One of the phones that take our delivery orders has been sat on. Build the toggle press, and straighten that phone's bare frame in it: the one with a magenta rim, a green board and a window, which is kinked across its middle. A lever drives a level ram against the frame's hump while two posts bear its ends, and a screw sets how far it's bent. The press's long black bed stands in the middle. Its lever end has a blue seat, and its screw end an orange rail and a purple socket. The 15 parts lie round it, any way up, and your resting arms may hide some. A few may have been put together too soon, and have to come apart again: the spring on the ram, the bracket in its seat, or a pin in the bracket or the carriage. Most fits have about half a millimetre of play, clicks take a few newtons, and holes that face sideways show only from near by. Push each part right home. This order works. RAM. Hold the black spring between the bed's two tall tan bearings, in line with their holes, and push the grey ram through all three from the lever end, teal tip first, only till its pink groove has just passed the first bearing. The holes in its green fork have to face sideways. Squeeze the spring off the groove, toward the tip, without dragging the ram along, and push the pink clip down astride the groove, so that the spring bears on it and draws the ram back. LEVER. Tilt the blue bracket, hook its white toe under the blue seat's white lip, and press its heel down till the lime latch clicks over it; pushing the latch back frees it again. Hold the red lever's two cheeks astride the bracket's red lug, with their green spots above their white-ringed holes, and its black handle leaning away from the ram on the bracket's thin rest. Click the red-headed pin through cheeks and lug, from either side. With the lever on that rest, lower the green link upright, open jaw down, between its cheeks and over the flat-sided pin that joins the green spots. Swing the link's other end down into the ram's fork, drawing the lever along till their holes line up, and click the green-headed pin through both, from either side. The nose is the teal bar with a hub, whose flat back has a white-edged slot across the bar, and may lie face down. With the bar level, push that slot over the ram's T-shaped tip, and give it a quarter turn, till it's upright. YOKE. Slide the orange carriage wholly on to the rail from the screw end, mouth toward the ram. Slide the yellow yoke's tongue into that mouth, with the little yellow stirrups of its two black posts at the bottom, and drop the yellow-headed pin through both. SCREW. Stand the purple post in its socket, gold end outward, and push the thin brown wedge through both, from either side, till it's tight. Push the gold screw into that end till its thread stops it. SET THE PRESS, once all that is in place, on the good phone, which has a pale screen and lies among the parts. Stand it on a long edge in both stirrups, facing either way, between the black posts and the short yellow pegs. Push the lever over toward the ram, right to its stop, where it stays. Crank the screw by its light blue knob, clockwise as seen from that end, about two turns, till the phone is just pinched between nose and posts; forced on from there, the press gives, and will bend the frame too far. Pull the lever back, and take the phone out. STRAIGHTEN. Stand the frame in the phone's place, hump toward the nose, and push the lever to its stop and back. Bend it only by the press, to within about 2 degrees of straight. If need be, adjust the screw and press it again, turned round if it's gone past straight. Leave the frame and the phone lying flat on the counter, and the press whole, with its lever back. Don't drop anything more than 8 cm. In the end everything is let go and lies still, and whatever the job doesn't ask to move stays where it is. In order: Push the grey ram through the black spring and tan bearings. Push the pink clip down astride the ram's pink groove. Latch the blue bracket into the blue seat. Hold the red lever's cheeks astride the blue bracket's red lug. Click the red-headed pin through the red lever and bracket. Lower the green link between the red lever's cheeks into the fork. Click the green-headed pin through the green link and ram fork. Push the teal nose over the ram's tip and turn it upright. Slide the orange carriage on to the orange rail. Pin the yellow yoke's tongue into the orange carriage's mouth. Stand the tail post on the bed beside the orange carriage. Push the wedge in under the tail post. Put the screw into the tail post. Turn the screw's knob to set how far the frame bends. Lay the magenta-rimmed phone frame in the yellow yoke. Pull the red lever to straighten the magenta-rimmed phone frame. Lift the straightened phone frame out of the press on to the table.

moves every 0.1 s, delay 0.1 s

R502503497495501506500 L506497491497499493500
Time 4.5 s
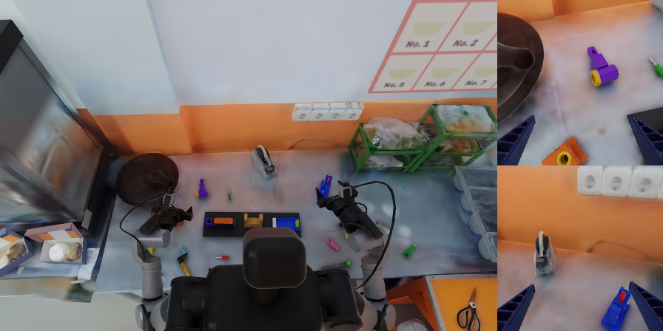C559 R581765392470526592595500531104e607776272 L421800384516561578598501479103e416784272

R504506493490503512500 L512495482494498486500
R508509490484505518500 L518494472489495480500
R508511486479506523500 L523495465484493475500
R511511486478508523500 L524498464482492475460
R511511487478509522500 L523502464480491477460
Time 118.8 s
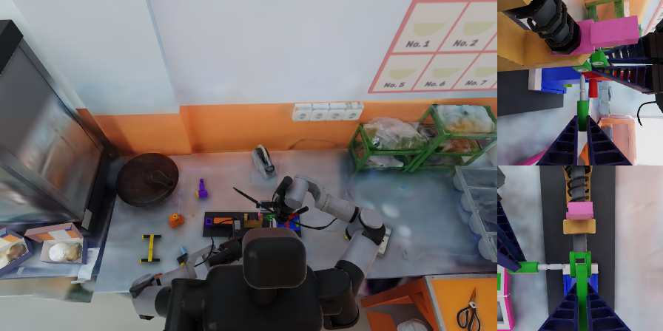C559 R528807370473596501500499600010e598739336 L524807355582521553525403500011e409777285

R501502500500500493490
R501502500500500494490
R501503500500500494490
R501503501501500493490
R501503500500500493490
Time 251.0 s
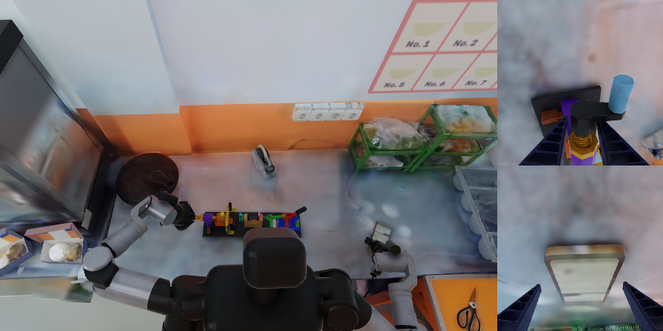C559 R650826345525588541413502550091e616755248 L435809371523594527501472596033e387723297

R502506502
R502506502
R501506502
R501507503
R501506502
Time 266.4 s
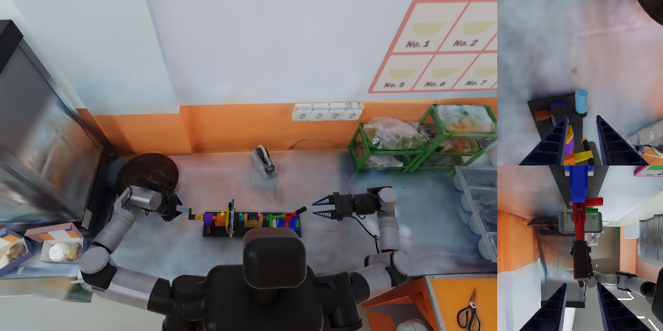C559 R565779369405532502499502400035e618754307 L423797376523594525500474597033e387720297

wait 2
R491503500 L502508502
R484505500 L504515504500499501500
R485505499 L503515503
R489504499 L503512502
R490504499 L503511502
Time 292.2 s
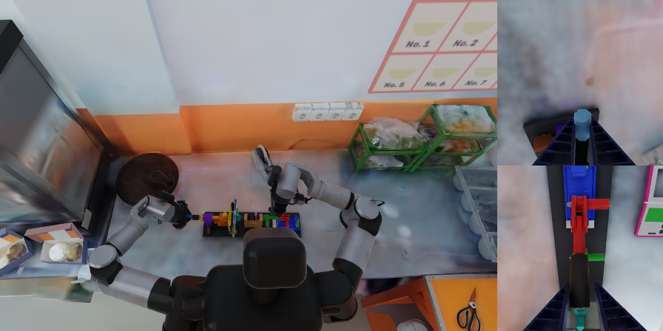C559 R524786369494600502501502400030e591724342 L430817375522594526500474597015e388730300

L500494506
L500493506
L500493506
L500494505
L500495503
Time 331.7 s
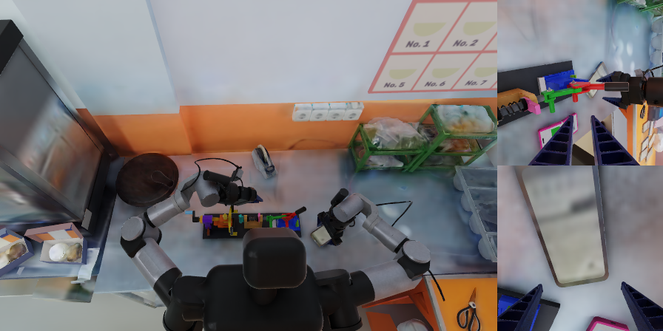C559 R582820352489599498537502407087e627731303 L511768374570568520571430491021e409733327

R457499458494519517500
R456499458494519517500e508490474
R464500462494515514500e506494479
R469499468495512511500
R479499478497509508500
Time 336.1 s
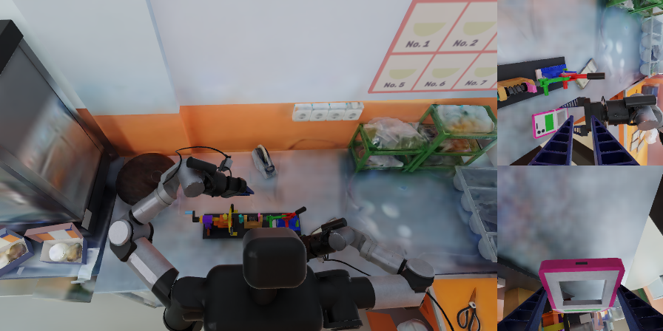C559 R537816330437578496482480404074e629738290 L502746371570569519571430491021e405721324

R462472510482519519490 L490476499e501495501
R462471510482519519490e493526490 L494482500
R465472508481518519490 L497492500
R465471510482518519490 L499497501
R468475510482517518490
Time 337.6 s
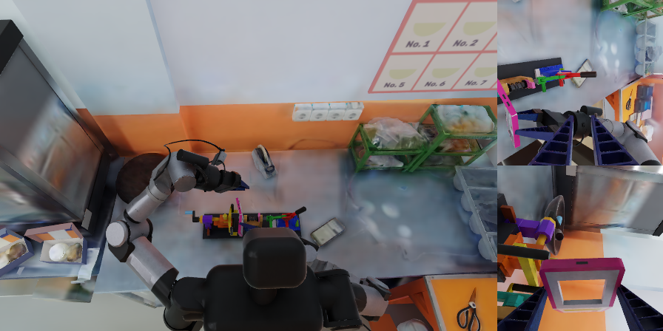C559 R488785354409502541493401490074e606777283 L497734370570568520571430491021e405718323

R487500512494506507490
R491500509496504505490
R494501507497503503490e491506500
R497500504
R498499500
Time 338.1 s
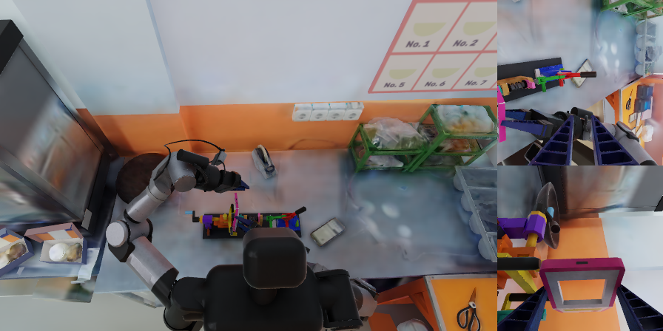C559 R483786359413498549502400499074e598783283 L497734370570568520571430491021e405718323

hold
hold
R500502500
R500504500
R500506501
R500506501
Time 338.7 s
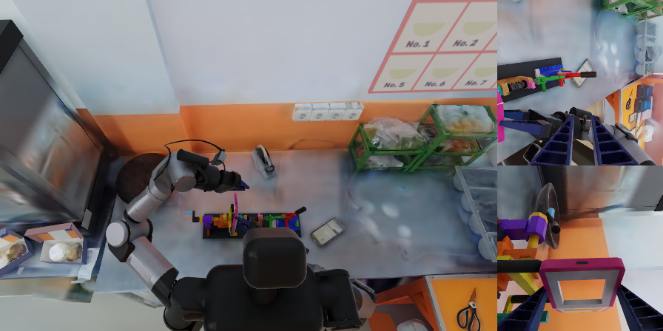C559 R483787359413497549503400500074e597784281 L497734370570568520571430491021e405718323

R500507500
R501507500
R501506501
R500507501
R500506500500499501490
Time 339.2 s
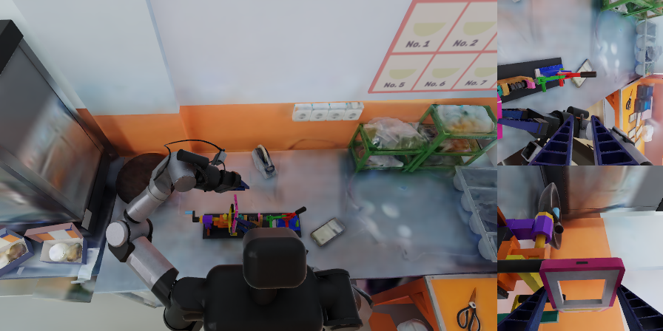C559 R482790359413497549503400499074e593786277 L497734370570568520571430491021e405718323

R501507500
R501507502
R501506501
R501506500
R500507500
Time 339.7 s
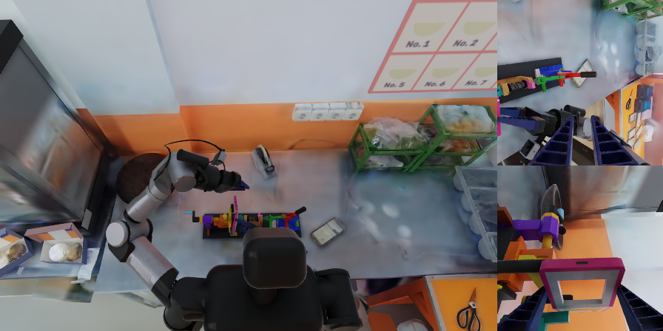C559 R482793359412497548503400499074e589787273 L497734370570568520571430491021e405718323

R500506500
R500506500
R501507500
R501506501
R501506501
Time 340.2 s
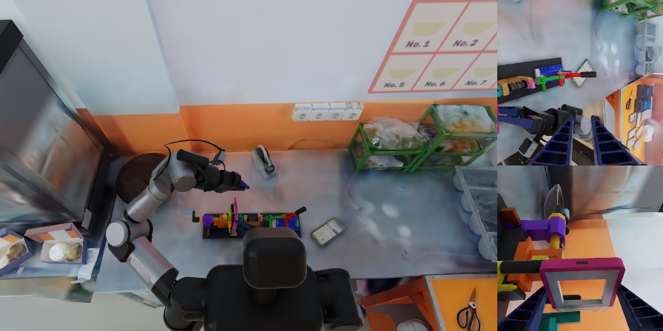C559 R482797359412497548503400499074e585788271 L497734370570568520571430491021e405718323

R500506500
R500507500
R500506500500499501490
R500506500
R501506501
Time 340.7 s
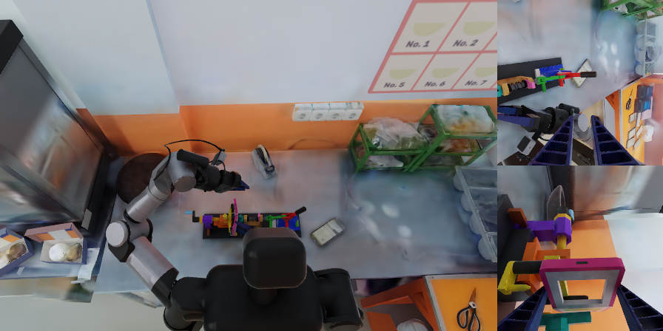C559 R482800359412496547504400499074e582789270 L497734370570568520571430491021e405718323

R500506500
R499506500
R499504500
R500503501
R501504501e503500503
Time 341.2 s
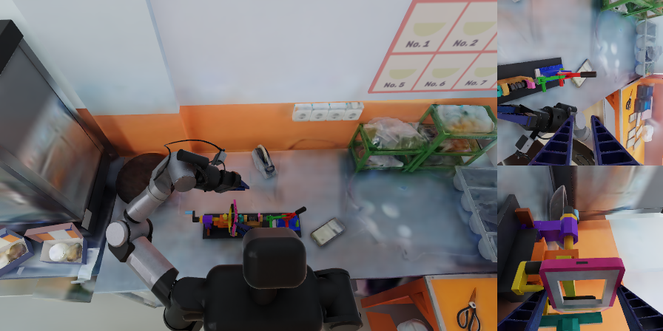C559 R482803359412496547504400499074e580790269 L497734370570568520571430491021e405718323

R501505500e503500503
R499506499
R499506499
R500505500
R500504500
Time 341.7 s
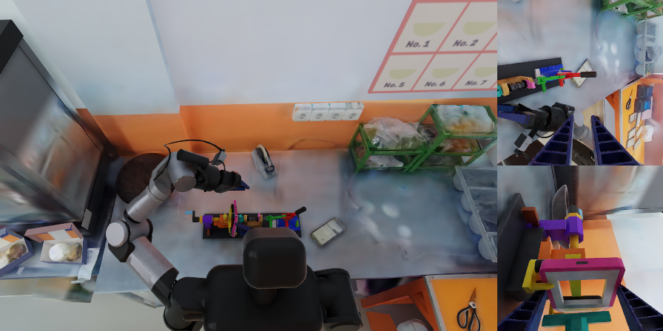C559 R482805359412496547504400499074e580790270 L497734370570568520571430491021e405718323

R500504500
R500505500
R500504500
R500502500e504499503
R500502499e505499504
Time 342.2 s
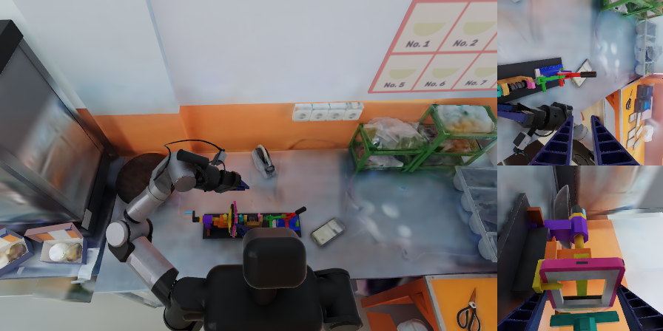C559 R482807359412496547504400499074e578790270 L497734370570568520571430491021e405718323

R500502499
R500502499
R500502500
R500502500
R501502499
R501502499
R501502500
hold
R500502500500500499514
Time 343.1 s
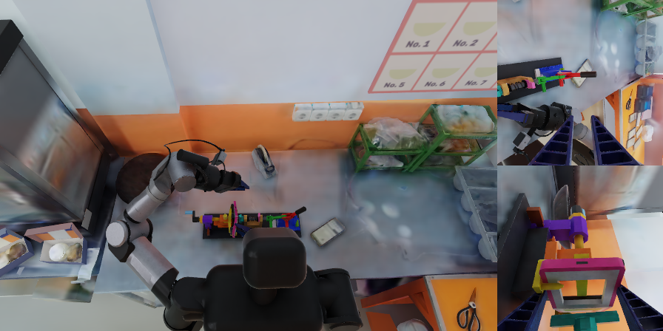C559 R482807359412496547505400499074e579790271 L497734370570568520571430491021e405718323

R500502500500500499509
R500501500500500500507
R500497500
R500498501
R500498501
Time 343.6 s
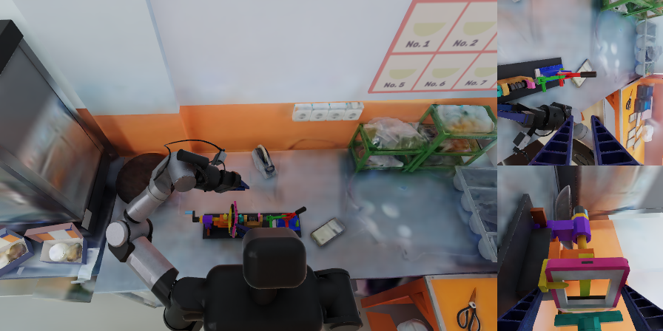C559 R482808359412496547504400499083e580790270 L497734370570568520571430491021e404717323

R500498501
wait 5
R507500496 L489496498
R513500492 L479492497
R523503488 L473489498
R528502485 L472489497
R532501481500500499500 L477491498
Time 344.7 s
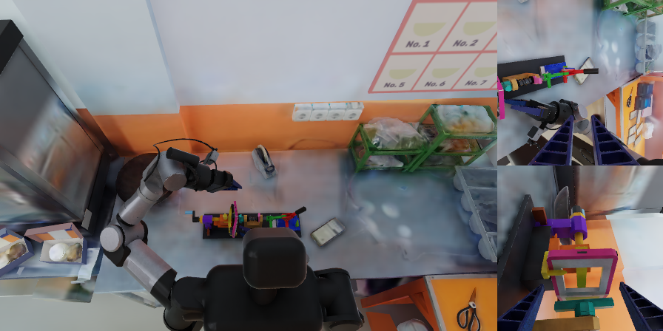C559 R486808356412495547505400499083e582789267 L490731369570569519571430490021e402716320

R531498479501500499500 L483493499
R536495476505498496500 L492497500
R541492474508495494500 L497499501
R551491479513493492460
R557490484517491490460
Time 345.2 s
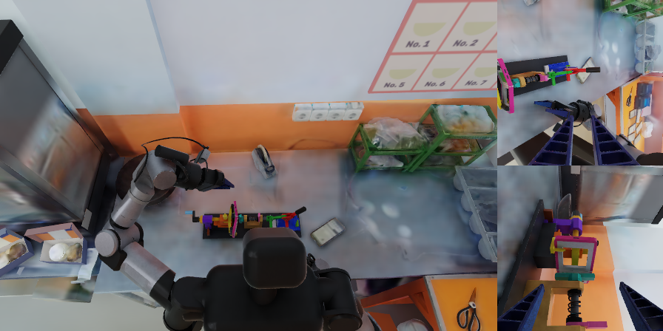C559 R504806344410497543500400492083e594781256 L483728369570568520571430491021e399715317

R561492495521489487466
R561493503523488486485
R556492512524489487494
R551493516523489488500
R547491522523489489500
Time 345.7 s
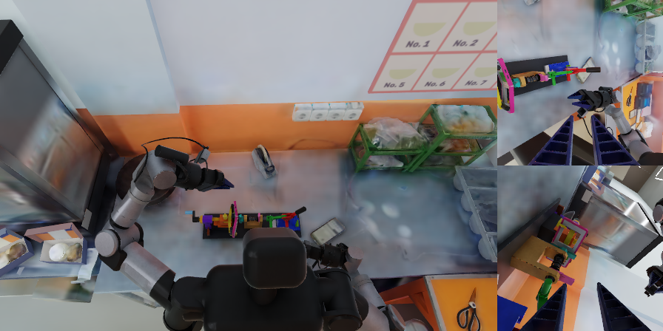C559 R533800340403505524485413453035e610771262 L483728369570568520571430491021e399715317

R545489527524489489500
R540486531526489489500
R537484533526489489500
R530480534526489490500
R525478535526489491500
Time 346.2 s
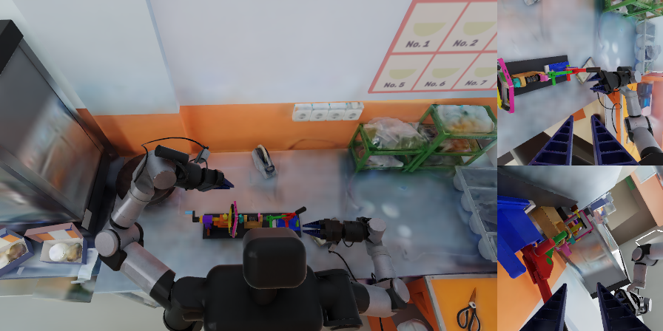C559 R557792354402520506485452413035e617765287 L483728369570568520571430491021e399715317

R517477532524489492500
R512477528523490493500
R506480521519492494500e501478528
R502483516514494496500e502479520
R501490511509496497500
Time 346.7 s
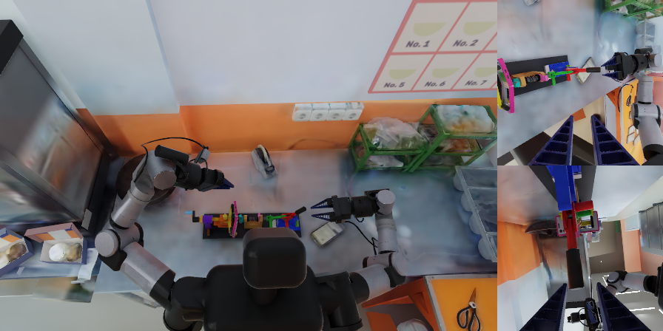C559 R564781367405532499499493400035e617756307 L483728369570568520571430491021e399715317

R501493508506497498500
R501498503503499498500
hold
R501501500
hold
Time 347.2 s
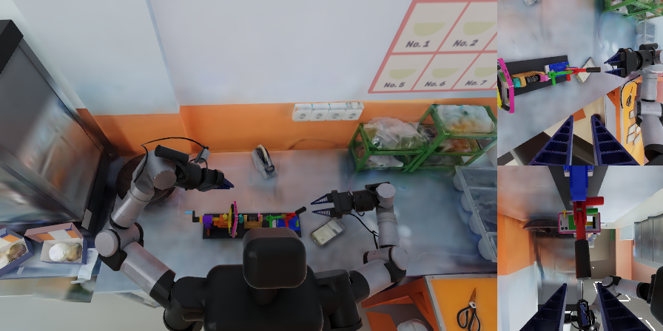C559 R564778370406534498502501400035e617752310 L483728369570568520571430491021e399715317

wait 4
R492504498501500501500
R486507497
R486506495501500501500
R488504497
R489503498
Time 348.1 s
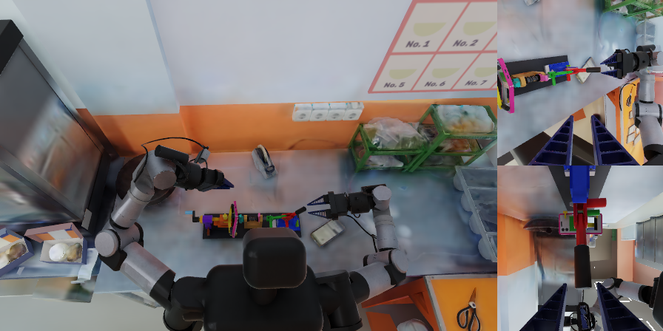C559 R560780369406534500501502400035e617755308 L483728369570568520571430491021e399715317

R491503498e503497498
R494503498e504495499
R495503498
R493502498
R492502499
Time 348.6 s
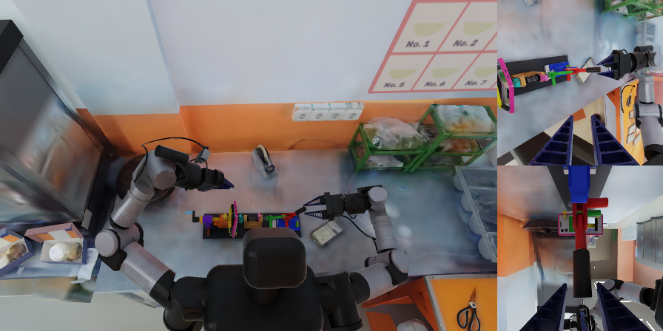C559 R556781369406534500501502400035e618754307 L483728369570568520571430491021e399715317

R492503499
R495502499500499501465
R498501498500499501465
R499501499500500500480
R499501499500500500480
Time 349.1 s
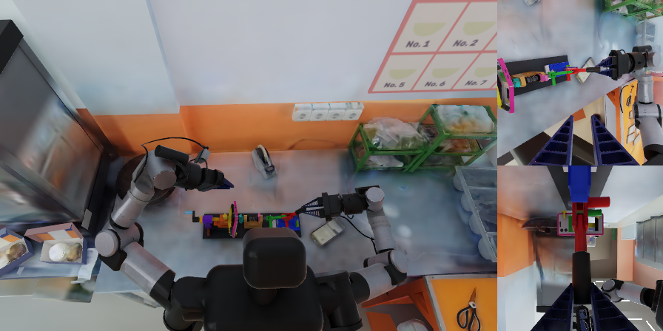C559 R554782369406533500501503400020e618755307 L483728369570568520571430491021e399715317

R500501499500500500480
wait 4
R494498499500500494490
R488495499501500487490
R485495498502499484490
R485495498501499485490
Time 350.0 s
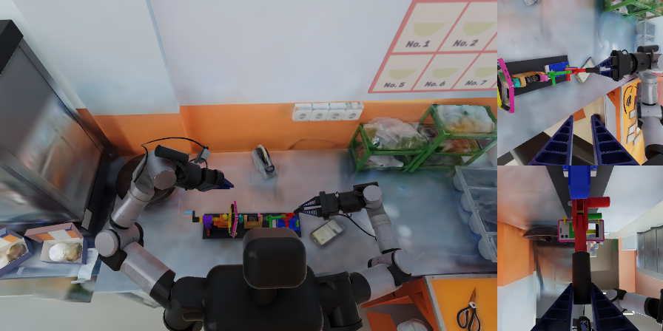C559 R551781369410544500501502400020e620751306 L483728369570568520571430491021e399715317

R485497498501499485490
R485498498502499485490
R485499498502499485490
R484499498501499484490
R484501498501499484490
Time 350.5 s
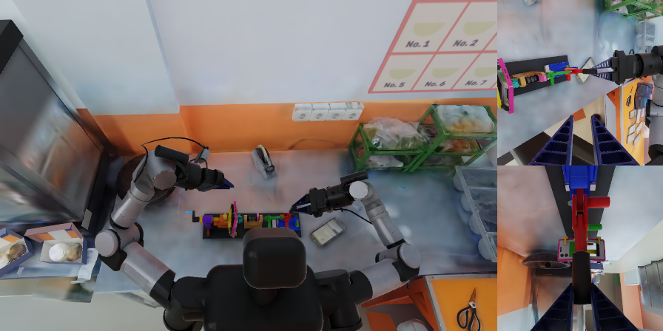C559 R544779369426567501501502400020e622741309 L483728369570568520571430491021e399715317

R484502498501498485490
R484503498501499485490
R484504498501499485490
R485505497501498485490
R485506497501499484490
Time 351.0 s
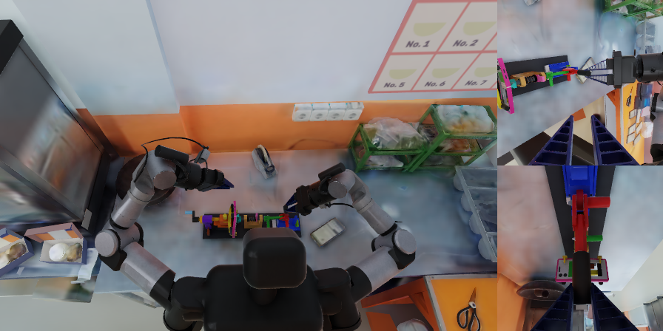C559 R536779369447585501502502400020e617734320 L483728369570568520571430491021e399715317

R485507498501499484490
R486508497501498484490
R487508498501499485490
R490508498500499486490
R494506498500499490490
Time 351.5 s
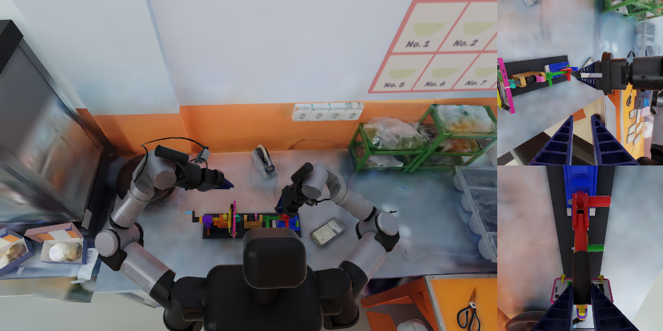C559 R528782369471596502503503400020e605731333 L483728369570568520571430491021e399715317

R496506499500500492490
R496506499500500492490
R497506499500500492490
R499504499500500494490e491489506
R499504499500500494490e491487505
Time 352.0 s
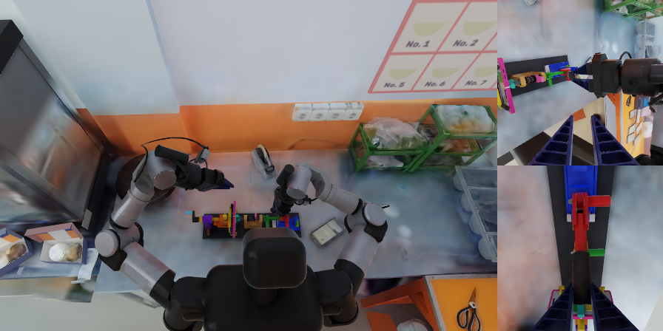C559 R525784368484599502504503400020e596729339 L483728369570568520571430491021e399715317

R498505499500500493490
R498505499500500494490
R500503499499500497490
R502502499e499494501
R502502499e500494500
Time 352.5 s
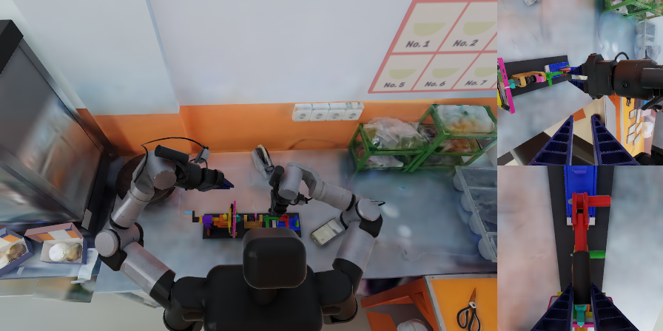C559 R523785368491600502504502400020e592726341 L483728369570568520571430491021e399715317

R502502499
R502502499
R502502499
R502502499
R502502499
R507498499499500505490
R512494499499500512490
R515493500499501515490
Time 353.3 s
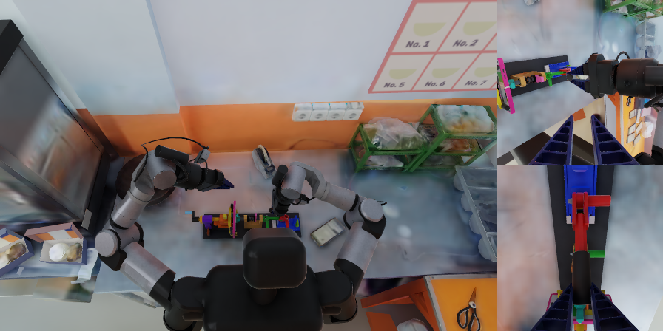C559 R525784368485599501504502400020e596725339 L483728369570568520571430491021e399715317

R516494500499501515490
R516494500499500515490
R516495500499500514490
R516496500499501514490
R517497500499501515490
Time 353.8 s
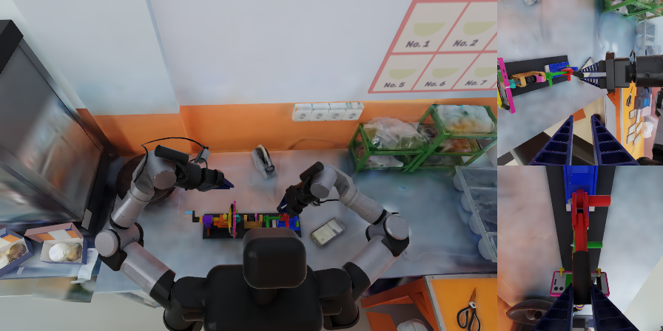C559 R531781368458591501504503400020e613727326 L483728369570568520571430491021e399715317

R517498501498501515490
R517498501498501515490
R517499501498501515490
R517500501498502515490
R517501501498502515490
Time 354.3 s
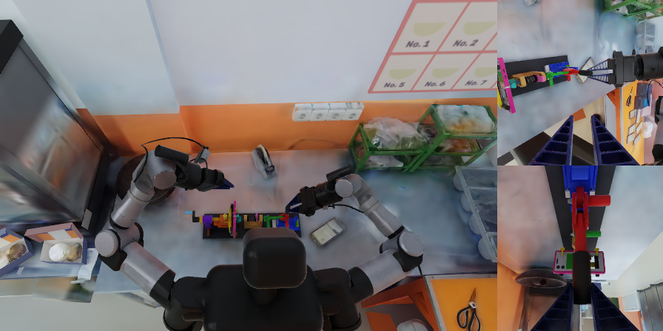C559 R539779368434575500504503400020e622731314 L483728369570568520571430491021e399715317

R517502501499501514490
R517503501499501515490
R517503501498501515490
R510503501498501508490
R509503501499501507490
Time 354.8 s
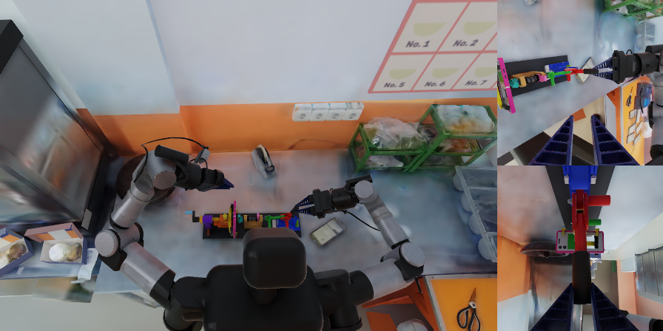C559 R547779369417555500502503400020e624739307 L483728369570568520571430491021e399715317

R510503500500500509490
R510504501498500509490
R506503500499500505490
R505502500499500504490
R506503500499500505490
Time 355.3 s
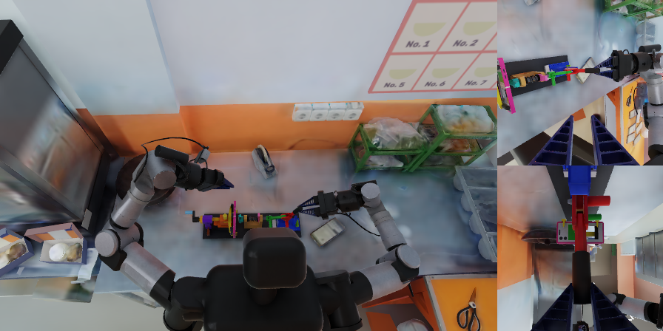C559 R550780369410544500502503400020e622745306 L483728369570568520571430491021e399715317

R507503500499500506490
R507503500500500506490
R506503500500500506490
R504502500499501503514
R502501500499501501510
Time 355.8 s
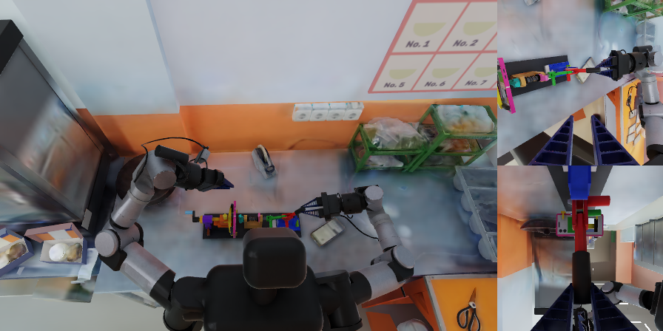C559 R553781369406535499502503400021e621749307 L483728369570568520571430491021e399715317

R500500500500500500507
R500499501
R500498501
R500498501
hold
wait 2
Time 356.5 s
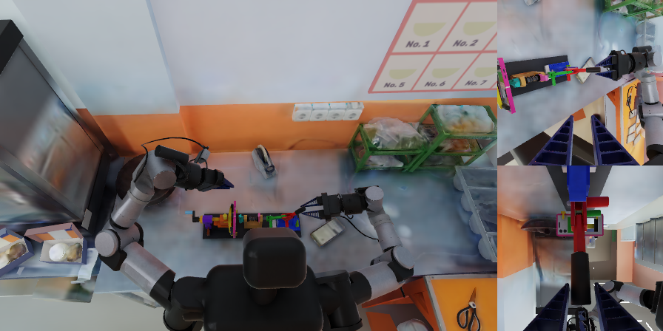C559 R553782369406534500502503400030e621749307 L483728369570568520571430491021e400715317

hold
R505498501 L500513498497499505500
R510496501 L500526495495498511500
R517494501 L502542491494498518500
R522493501 L502552490493497522500
R520493502 L502556489495498523500
R516494503 L502555489497499522500
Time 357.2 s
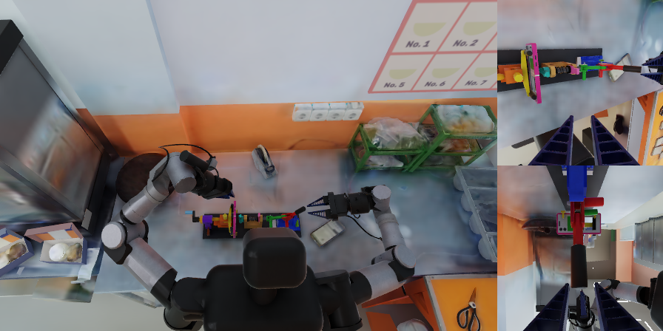C559 R560780368406534499502503400030e621748307 L483744367551584516586448501021e403714321

R512496502 L502554489500499521500
R509497501 L502555489502499521500
R505498500 L502555488504501520500
R502499501 L502554488506502519500
R500499501 L501545489506502515500
